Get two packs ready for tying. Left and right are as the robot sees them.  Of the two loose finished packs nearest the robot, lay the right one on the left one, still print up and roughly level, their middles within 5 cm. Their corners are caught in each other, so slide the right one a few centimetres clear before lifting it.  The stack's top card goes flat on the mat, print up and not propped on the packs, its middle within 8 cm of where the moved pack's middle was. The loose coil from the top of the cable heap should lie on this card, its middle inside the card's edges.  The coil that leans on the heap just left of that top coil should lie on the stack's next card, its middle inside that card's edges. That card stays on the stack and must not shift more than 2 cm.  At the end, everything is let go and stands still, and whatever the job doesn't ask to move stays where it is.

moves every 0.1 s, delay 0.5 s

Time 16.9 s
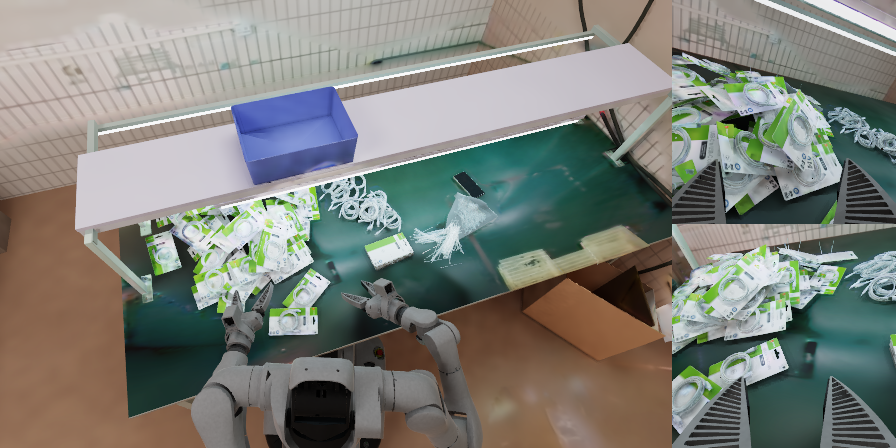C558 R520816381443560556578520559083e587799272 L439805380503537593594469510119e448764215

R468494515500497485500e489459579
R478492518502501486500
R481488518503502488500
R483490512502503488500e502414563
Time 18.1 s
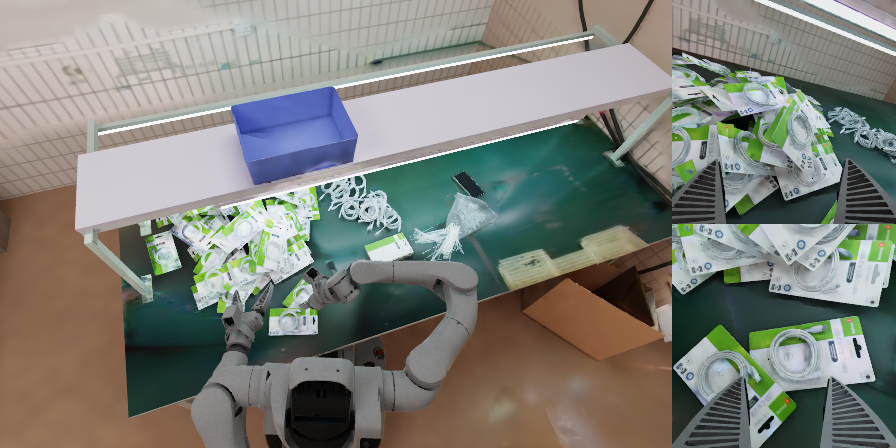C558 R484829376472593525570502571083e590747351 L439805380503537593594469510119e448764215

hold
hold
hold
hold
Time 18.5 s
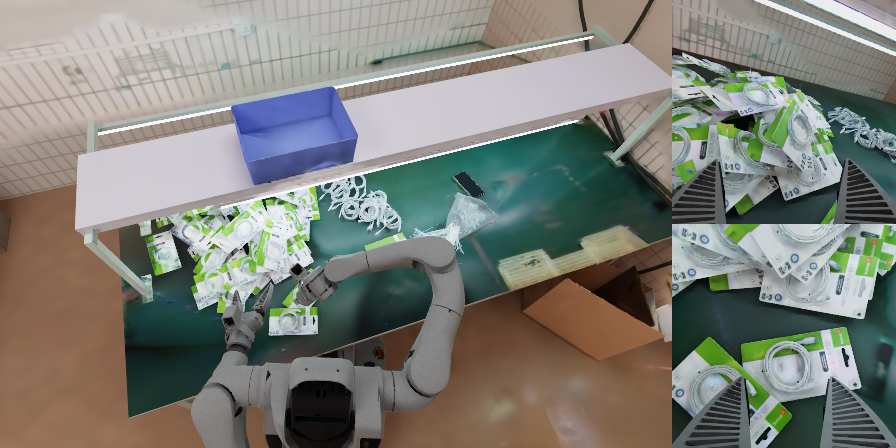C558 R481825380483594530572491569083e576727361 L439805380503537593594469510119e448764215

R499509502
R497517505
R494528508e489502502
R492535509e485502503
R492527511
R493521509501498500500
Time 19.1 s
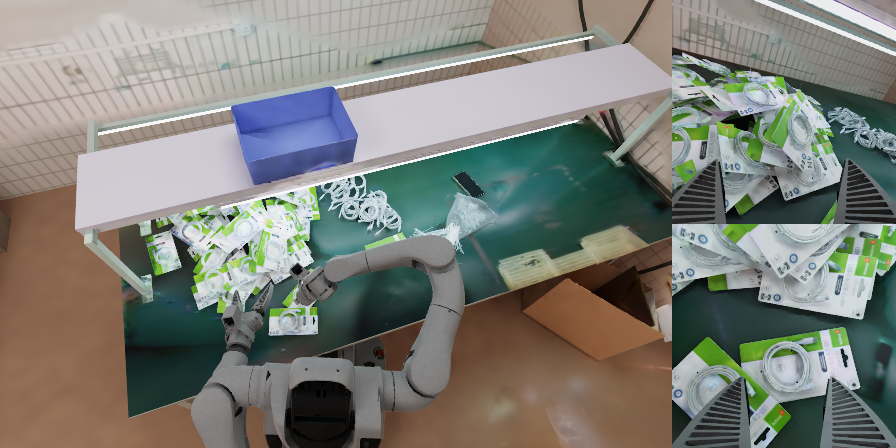C558 R481825380483594530572491568083e576725361 L439805380503537593594469510119e448764215

R496517505e490496502
R498514503e489490502
R497503505
R498500502
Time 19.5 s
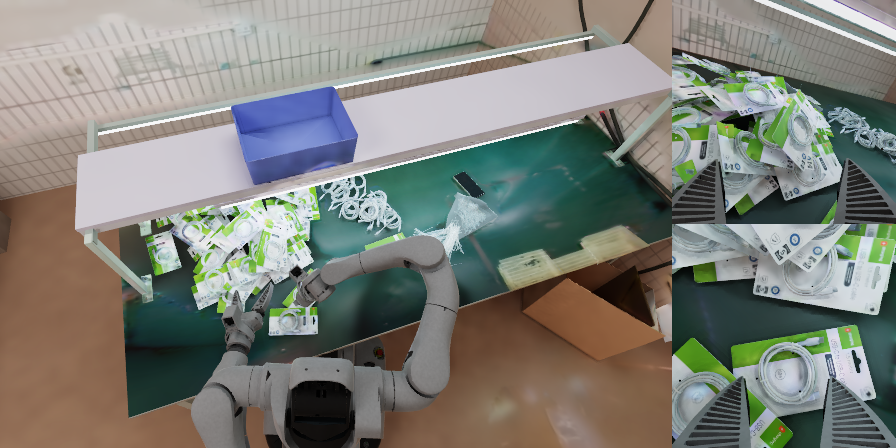C558 R479836383484594529573491568083e572727362 L439805380503537593594469510119e448764215

hold
hold
hold
hold
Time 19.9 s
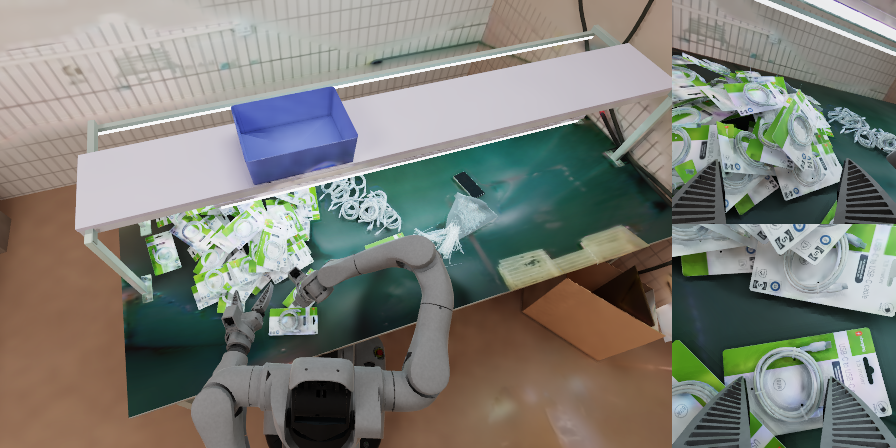C558 R478843385483594529572491569083e569727363 L439805380503537593594469510119e448764215

R504500504500500500495
R508500508500500500495
R510500511500500500492
R511499511500500500492e504486499
R513499513501500499492e504484499
R512496516502500500492
R515496520501500500492
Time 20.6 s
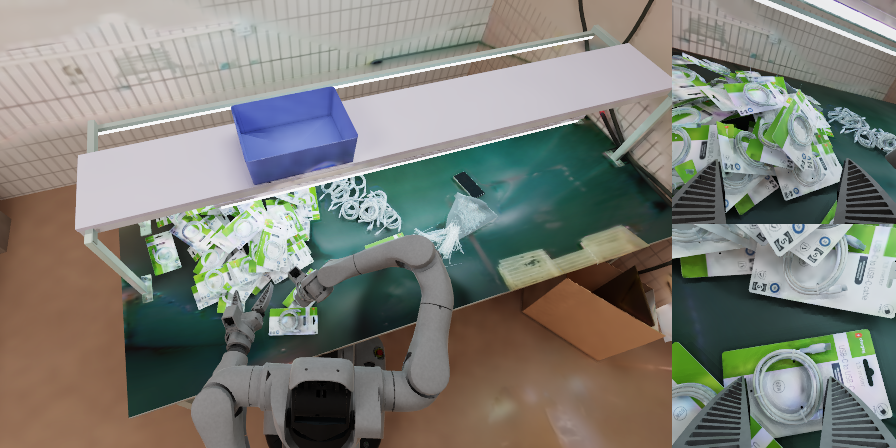C558 R478843386483594529572492569080e569726363 L439805380503537593594469510119e448764215

R521496524500500500492
R518486521500500500492
R514476515500500500495
R506474509501500500495
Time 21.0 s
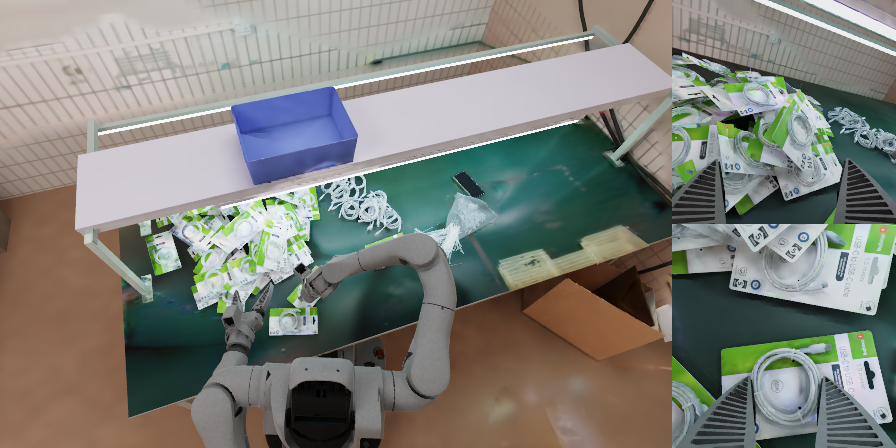C558 R483843390483594529572491569069e571722362 L439805380503537593594469510119e448764215

R501477502500500500506
R500487499
R501494500
R500499498
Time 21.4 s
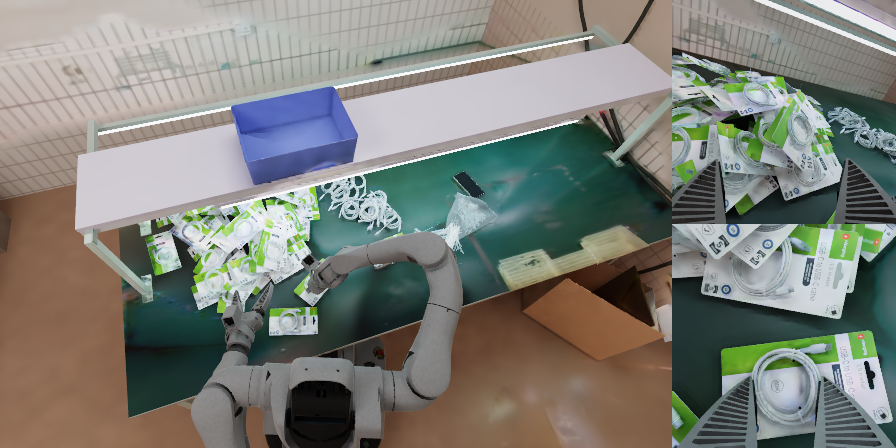C558 R489840397483594529572492569066e576719361 L439805380503537593594469510119e448764215

R499499498
R499499498
R499499498
hold
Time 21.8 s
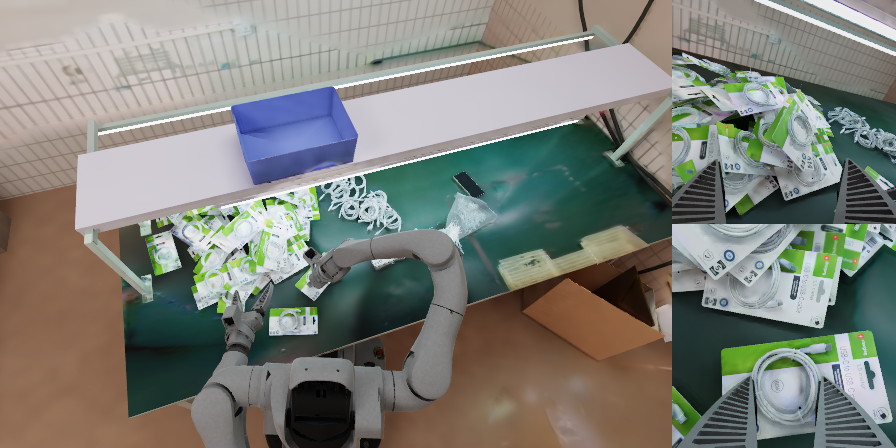C558 R491833399483594530572491569066e578714360 L439805380503537593594469510119e448764215

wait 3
R494500491500501500500
R488500482500503500500
R477501468501506500500
R470502458500508500500
R465503449500508500500
R464503448500508500500e453501505
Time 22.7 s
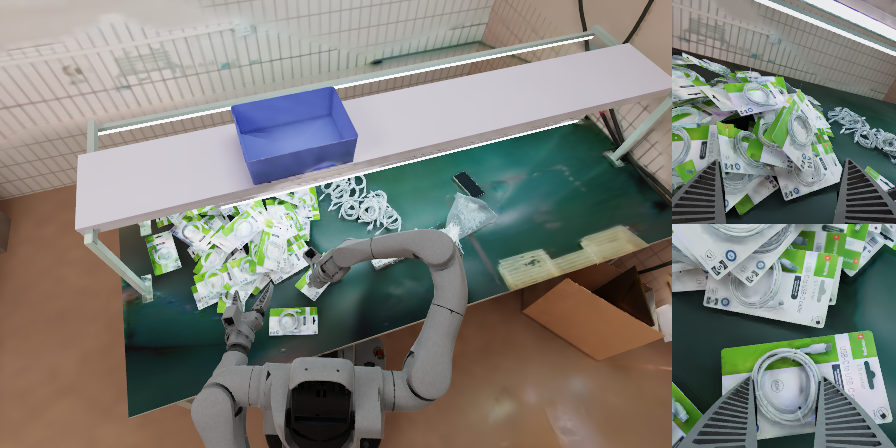C558 R490833398483594529572491569066e577714360 L439805380503537593594469510119e448764215

R465503448500508500500e449498502
R467500455501507500500
R474505465501506500500
R482513472500504500500e464501495
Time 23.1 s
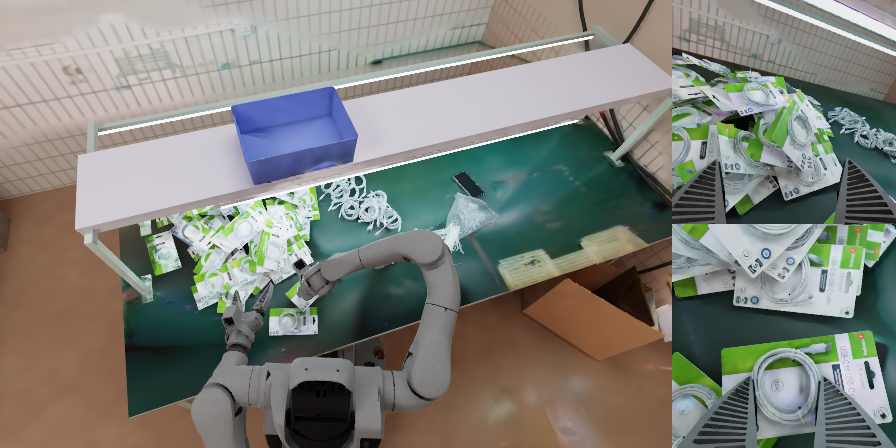C558 R481832386486594531578491561066e569715362 L439805380503537593594469510119e448764215

R491514486e476496495
R498513498
R500508503
R500503502
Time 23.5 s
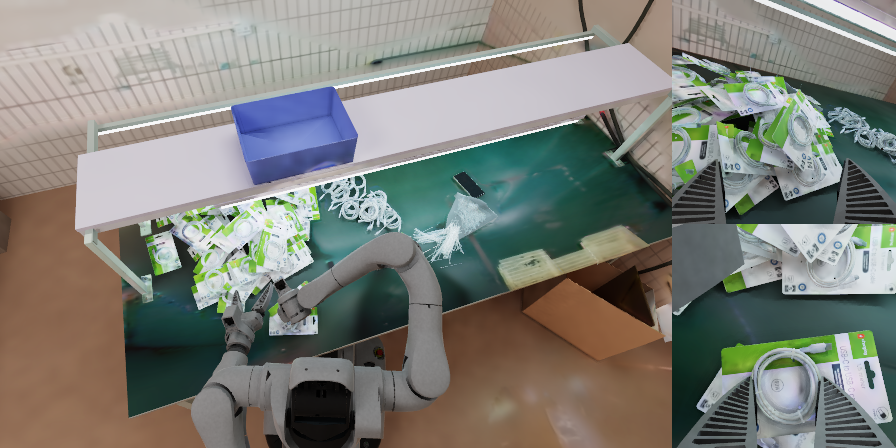C558 R467832368490594533585491552066e552716363 L439805380503537593594469510119e448764215

R500501502
R500501502
R500501502
R500501502
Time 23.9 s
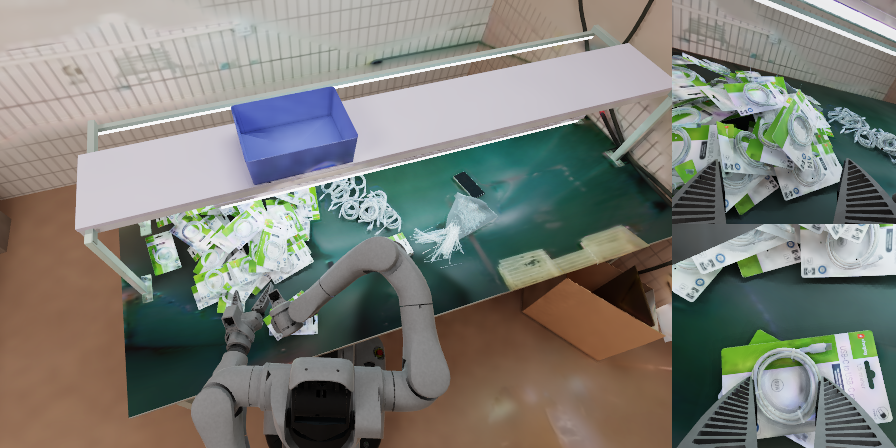C558 R463837362491594533586491550066e543717362 L439805380503537593594469510119e448764215

hold
hold
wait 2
R500500500500500500540
R500500500500500500540
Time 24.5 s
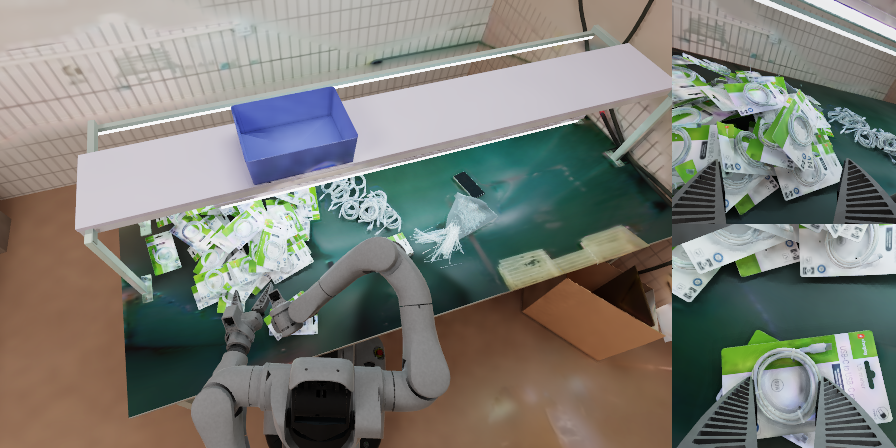C558 R463838362491594533586491550066e543717362 L439805380503537593594469510119e448764215

R500490498500500500535
R501479497500500500514e500477497
R514469506499495499507e516461496
R526463517499490497500
R543470533498484495500
R551479543498479495500
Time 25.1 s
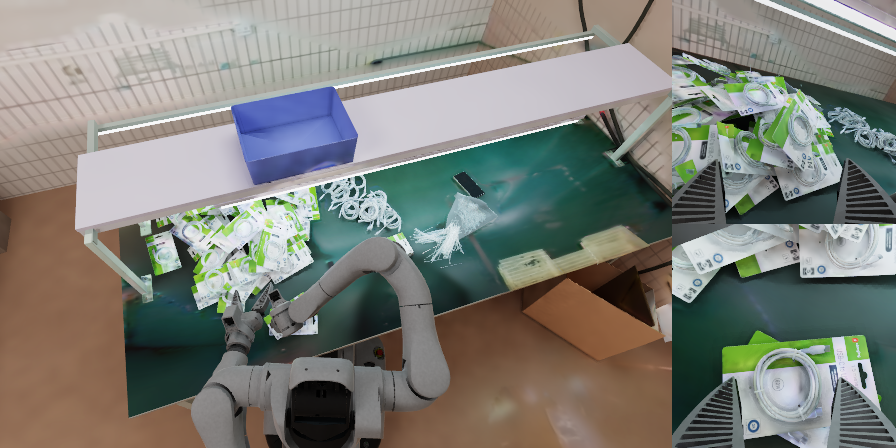C558 R463837362491594533586491550104e544716362 L439805380503537593594469510119e448764215

R558485550498478494500
R558487549497478494500
R558491548497478494500
R559495547496478494500
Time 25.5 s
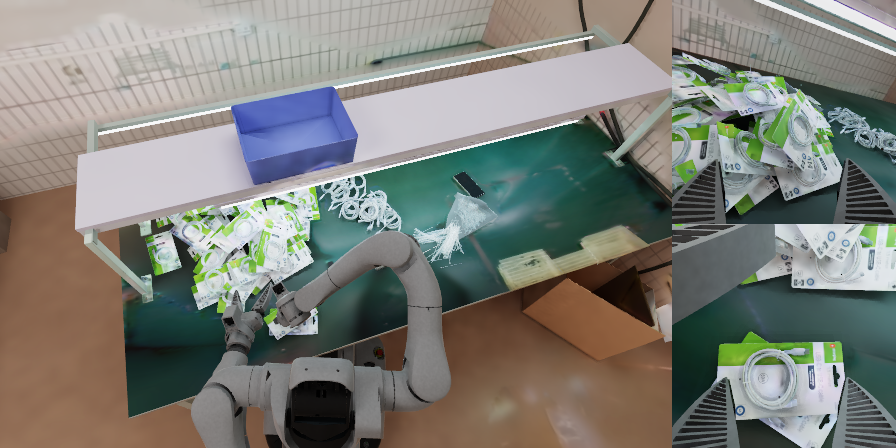C558 R470827365489595530580490559114e552705360 L439805380503537593594469510119e448764215

R555499542496479494500e534524498
R553502537496481494500e529526498
R548505532496483495500
R533503520497489497500
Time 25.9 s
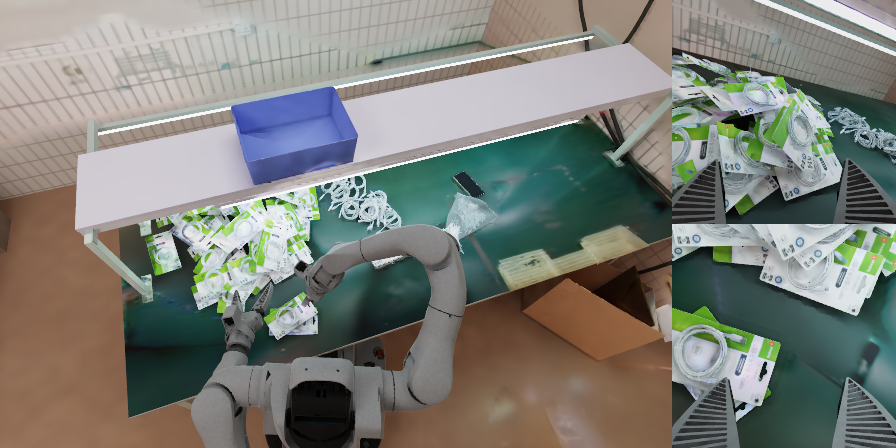C558 R491822383487597523555488583114e572698357 L439805380503537593594469510119e448764215

R534502523497487497500
R543501537497480495500
R551499546497476495500
R548498546497476496500e507515500
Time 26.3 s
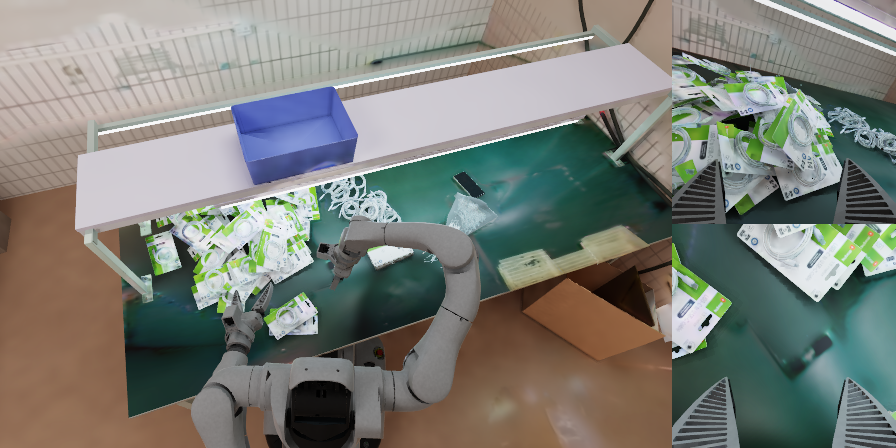C558 R512822400489598516526488596114e584704355 L439805380503537593594469510119e448764215

R546499543497477496500e504523504
R539503533496482496500
R533504528497485497500
R522503521498489498500
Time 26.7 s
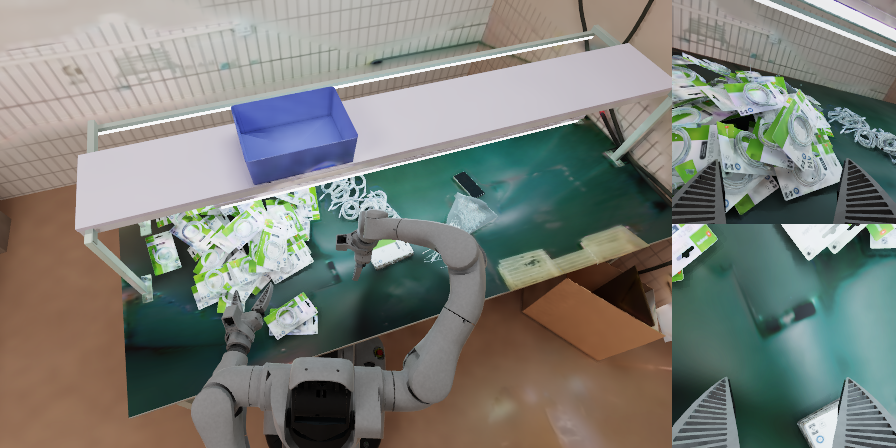C558 R531824411493599508501492600114e589705353 L439805380503537593594469510119e448764215

R517504514499492498500
R507502507500496499500
R501501502
hold
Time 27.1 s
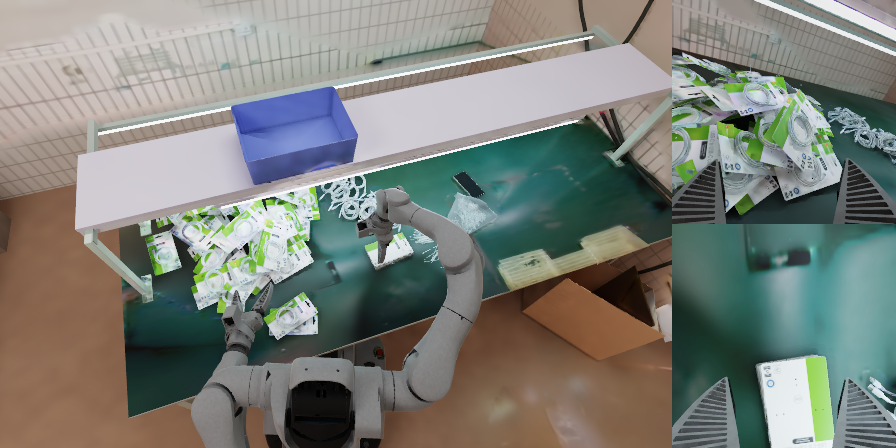C558 R550823427497600502471497596114e589712354 L439805380503537593594469510119e448764215

hold
R499509500
R499519500
R500531499
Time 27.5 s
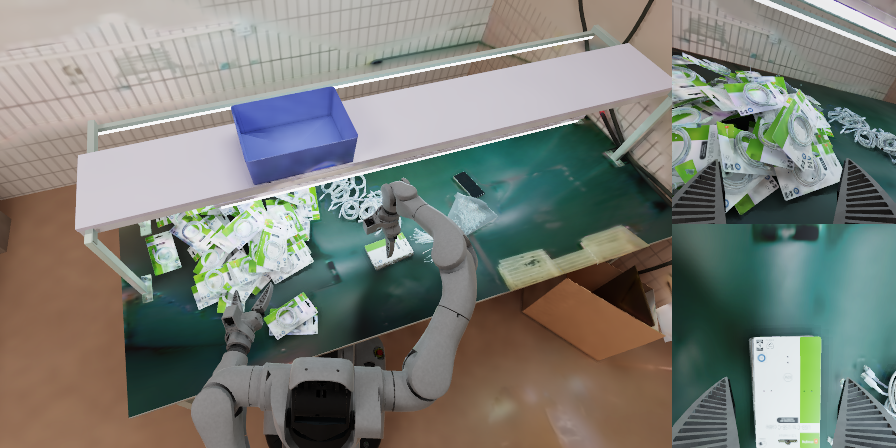C558 R556824431499600501462499592114e588716356 L439805380503537593594469510119e448764215

R500538499
R500534499
R499527498
R499519499
R500514500
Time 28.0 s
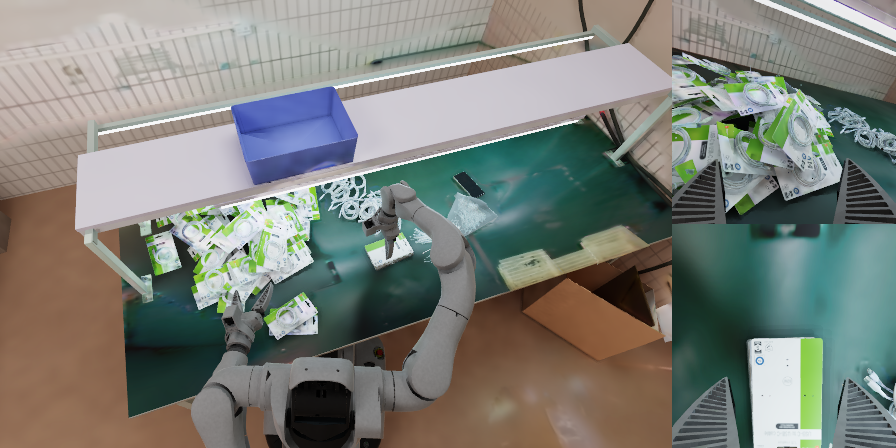C558 R555829431499600501462499592114e587719356 L439805380503537593594469510119e448764215

R500507501
R500503500
hold
hold
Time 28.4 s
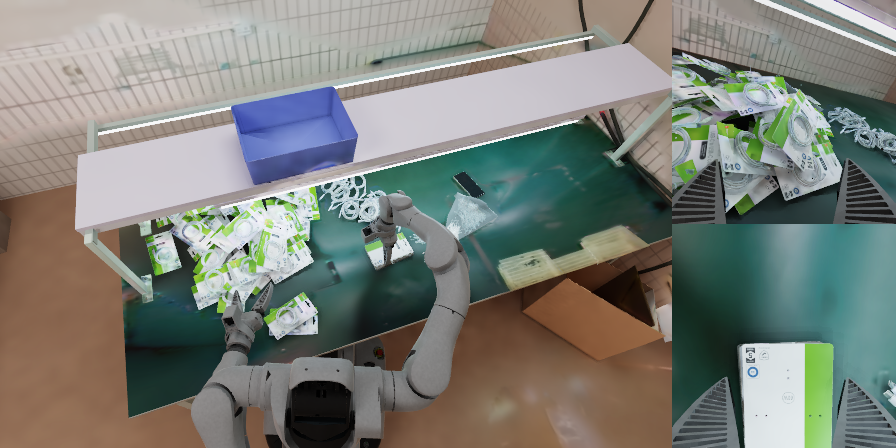C558 R555841431499600501462499592114e586725357 L439805380503537593594469510119e448764215

hold
R500500501500500500495
R500500501500500500495
R500500500500500500495
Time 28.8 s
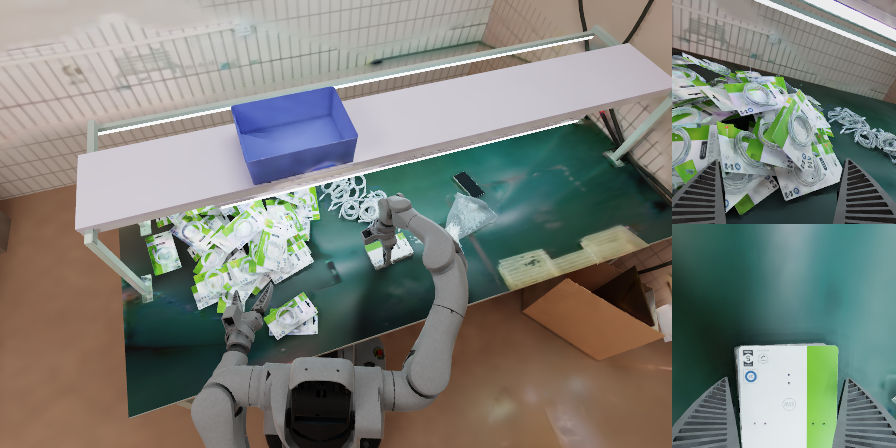C558 R555843431499600501462499592114e585727358 L439805380503537593594469510119e448764215

R499499500500500500495
R499499500500500500495
R500499500500500500495
R500499500500500500495
R500499500500500500495
R500499500500500500495
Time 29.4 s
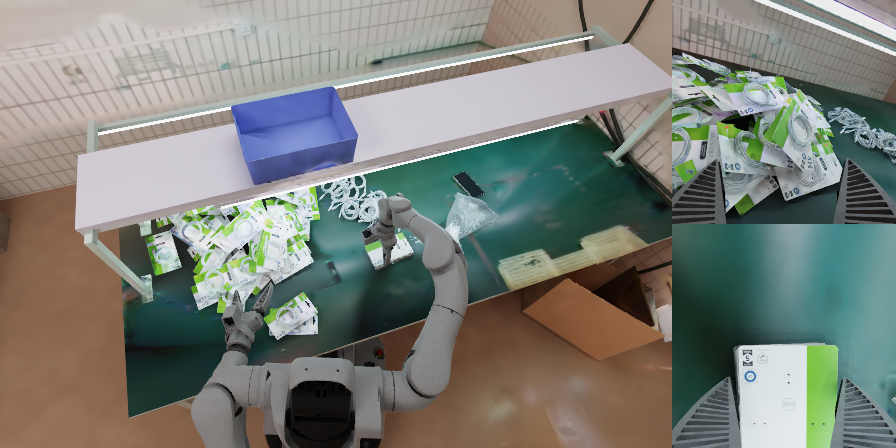C558 R555843431499600501462499592107e585727358 L439805380503537593594469510119e448764215

R500500500500500500495
R500500500500500500495
R500500500500500500495
R500500500500500500509
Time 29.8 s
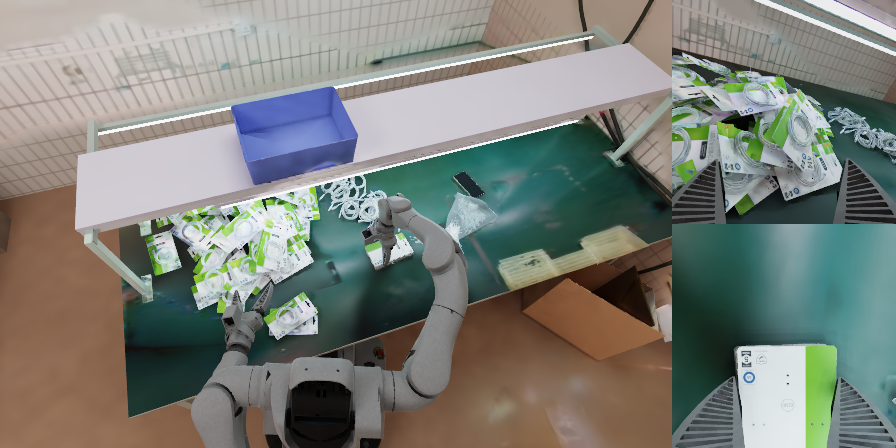C558 R555843431499600501462499592099e585727358 L439805380503537593594469510119e448764215

R500490500
R500481500
R489475496500507500500
R476473491500514501500
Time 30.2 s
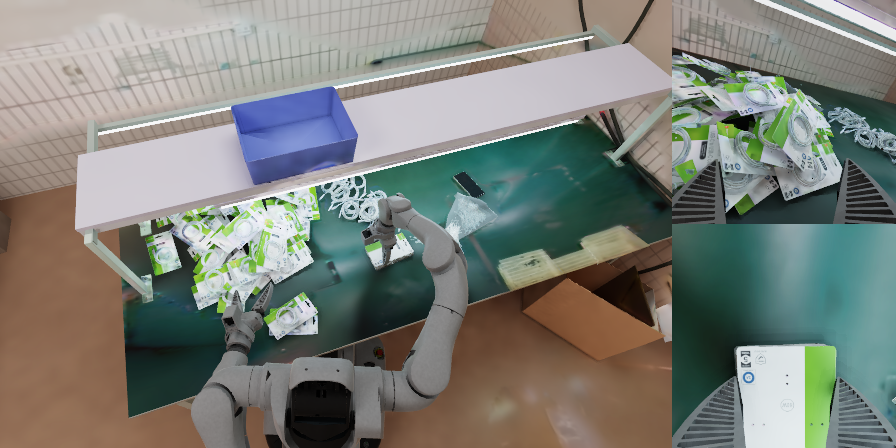C558 R555843431499600501462499592097e585727357 L439805380503537593594469510119e448764215

R460482483500522501500
R451492479501528500500
R448499475500529499500
R450500474500529499500
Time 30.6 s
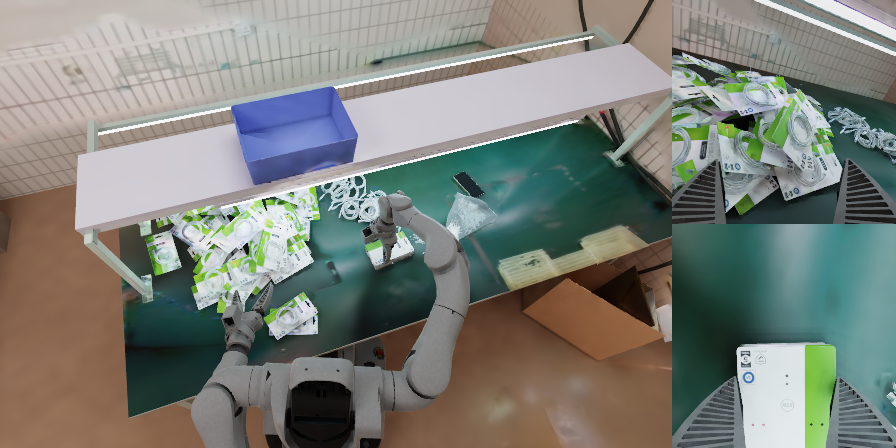C558 R555839430500600500463500593097e585724357 L439805380503537593594469510119e448764215

R450503472499529499500
R452505470498529499500e464528508
R457505473499527499500e463534506
R465509472498525498500
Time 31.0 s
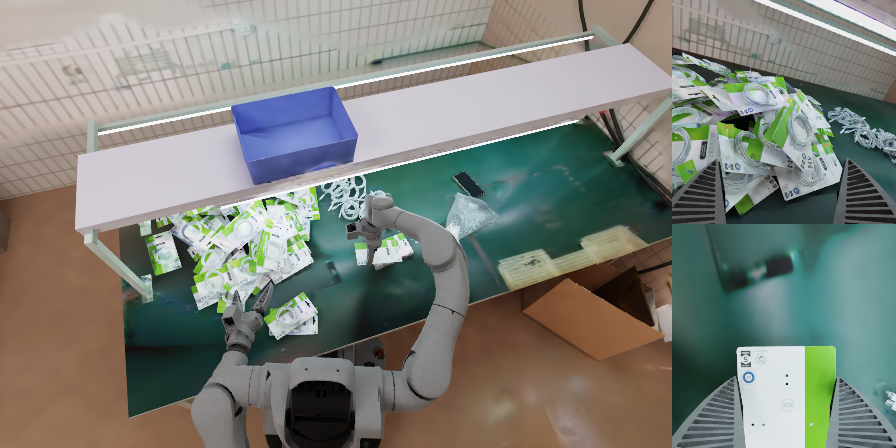C558 R538833424498600501495499600097e581719359 L439805380503537593594469510119e448764215

R470509475497521498500
R472507479498517499500
R474502487500515499500
R476501488500515499500
